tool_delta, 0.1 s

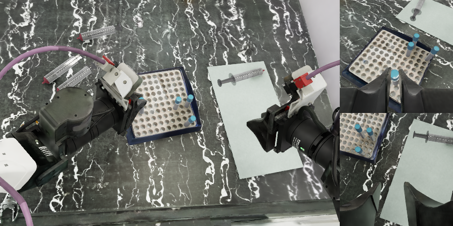R 263 538 241, -45 51 74, 86 0 52, 36. L 20 570 285, 70 21 68, 70 -5 -71, 14. Camera 703, 13 90 41, 99 -14 0

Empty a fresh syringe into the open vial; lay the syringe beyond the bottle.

R500500500 L479490503505501504486
